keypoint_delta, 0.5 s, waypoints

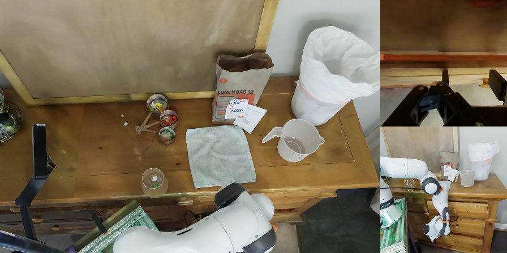R 177 1607 309, 26 80 54, 96 -29 -3, 54. Camera 1871, 0 89 45, 100 0 0

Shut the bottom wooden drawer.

R498503515496501500504498499
